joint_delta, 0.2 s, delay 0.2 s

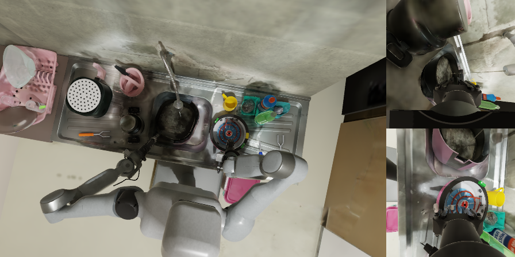R joints 66 71 -141 138 83 -20 31, 342 -186 62, 40 2 -91, 91 5 40, 38. L joints 124 -20 -32 -126 -123 -15 10, 320 213 74, 81 -41 -42, 30 -33 89, 14. Camera 263 3 1490, 8 2 -100, 20 -98 0

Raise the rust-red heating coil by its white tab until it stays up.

R544487502545507485548501 L767431305612751411712499
